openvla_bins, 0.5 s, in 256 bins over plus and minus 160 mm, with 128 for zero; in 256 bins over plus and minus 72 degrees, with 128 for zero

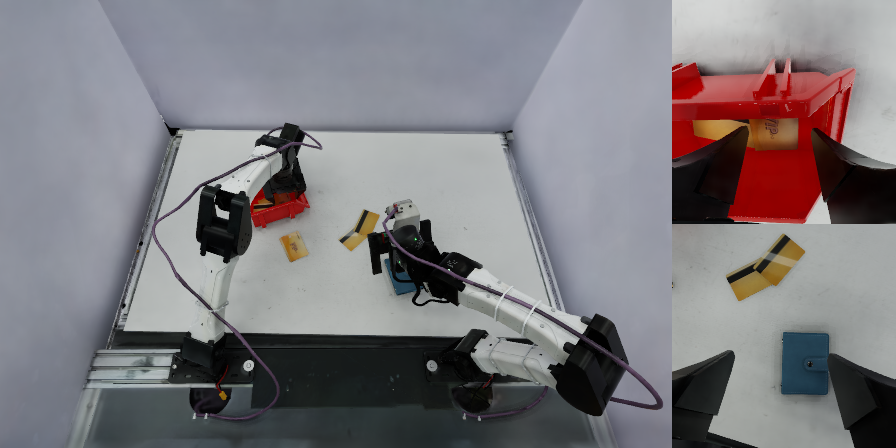R 142 65 910, -20 -32 93, 96 -23 13, 95. L -154 -83 1112, -15 24 96, 95 -25 21, 63. Camera 946, 0 -51 -86

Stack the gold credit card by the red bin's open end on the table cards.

128 128 128 128 128 128 255 128 129 128 128 128 128 170
